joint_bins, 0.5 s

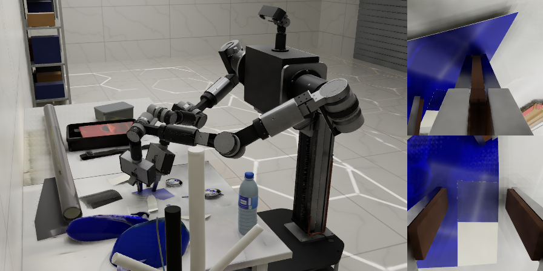R joints 154 -115 -121 -46 9 93 27, 572 29 17, 33 7 -94, 22 -98 0, 41. L joints -147 -110 136 -37 -48 82 -78, 622 39 18, -11 -36 -93, 61 -76 22, 0. Camera 946 1676 849, -32 -88 -34, -94 34 0

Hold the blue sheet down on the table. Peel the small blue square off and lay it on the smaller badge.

127 128 127 126 127 127 129 87 129 128 128 128 128 128 128 0
